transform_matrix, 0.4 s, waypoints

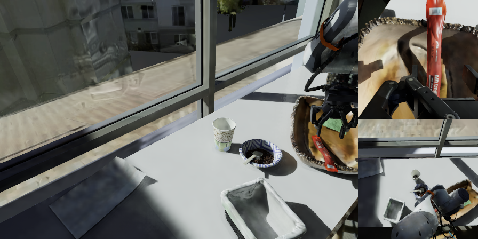R 319 -248 120, -9 20 -98, 94 33 -2, 64. Camera 333 551 649, 51 -65 -56, -81 -58 -6
matrix: -0.317 0.944 -0.095 0.319 0.923 0.330 0.199 -0.248 0.219 -0.024 -0.975 0.120; gripper: 0.064

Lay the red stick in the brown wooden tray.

matrix: -0.325 0.943 -0.070 0.320 0.924 0.333 0.189 -0.252 0.201 -0.003 -0.980 0.044; gripper: 0.060
